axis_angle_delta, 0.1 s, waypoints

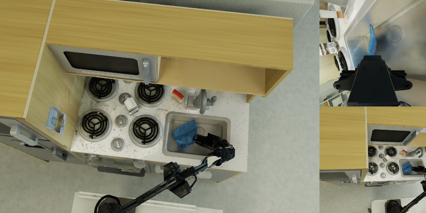R 331 -261 0, 32 72 -61, -25 -56 -79, 11. Camera 53 -149 1249, 30 4 -95, 14 -99 0

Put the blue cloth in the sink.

position: -0.3 -0.8 -1.5; rotation: -0.10 -0.14 -0.98 1.3; gripper: 0.0
